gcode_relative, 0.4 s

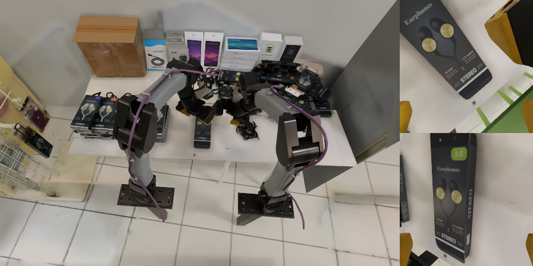R 326 -52 105, 8 53 -84, 1 -85 -53, 92. L 292 53 147, -11 -33 -94, -52 -78 34, 92. Camera -176 28 894, 47 2 -88, 7 -100 2

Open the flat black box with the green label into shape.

T1 G91 G1 X0.3 Y0.2 Z-0.1 A0.1 B0.1 C0.0 S92.7
T2 G91 G1 X-0.1 Y-0.1 Z0.1 A-0.1 B-0.2 C0.0 S93.0
